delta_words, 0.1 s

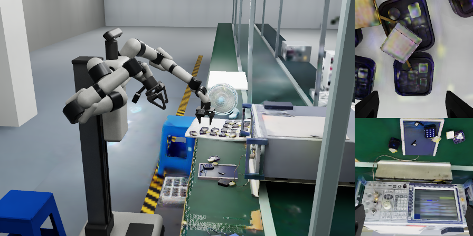R -56 490 1525, 56 83 -5, 8 1 100, 89. L 164 774 2041, 0 100 0, -95 0 33, 59. Camera 828, 0 34 94, 100 0 0

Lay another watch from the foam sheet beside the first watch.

L left 2 down 19 near 2 tipaway 0 open 1
